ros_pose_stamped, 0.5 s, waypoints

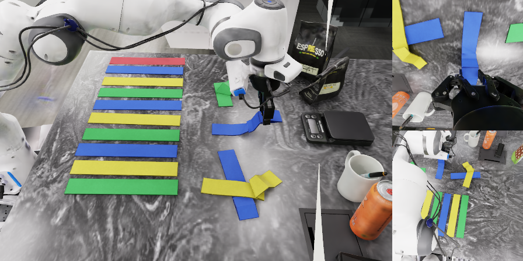R 783 -72 65, 13 0 -99, 13 99 2, 50. Camera 472 -766 711, 11 71 -70, 99 -14 1
pose: {position: {x: 0.7826, y: -0.0715, z: 0.0645}, orientation: {x: 0.067, y: 0.996, z: 0.004, w: 0.067}}
gripper: {position: 0.0499}

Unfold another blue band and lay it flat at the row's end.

pose: {position: {x: 0.8244, y: -0.0794, z: 0.0168}, orientation: {x: 0.067, y: 0.993, z: -0.007, w: 0.095}}
gripper: {position: 0.0099}
